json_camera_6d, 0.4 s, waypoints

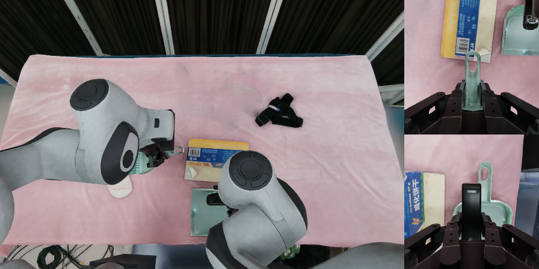R 79 180 709, 1 38 93, -2 93 -38, 26. L -106 46 713, 24 35 91, 2 93 -36, 18. Camera 834, -1 -37 -93
{"right": {"position": [0.079, 0.180, 0.709], "rotation": [1.000, 0.013, -0.013, -0.017, 0.925, -0.379], "gripper": 0.026}, "left": {"position": [-0.106, 0.046, 0.713], "rotation": [0.970, -0.104, -0.219, 0.018, 0.932, -0.362], "gripper": 0.018}}

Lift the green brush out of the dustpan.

{"right": {"position": [0.042, 0.198, 0.706], "rotation": [1.000, 0.023, -0.019, -0.028, 0.926, -0.376], "gripper": 0.000}, "left": {"position": [-0.115, 0.034, 0.705], "rotation": [0.967, -0.099, -0.233, 0.005, 0.928, -0.373], "gripper": 0.000}}
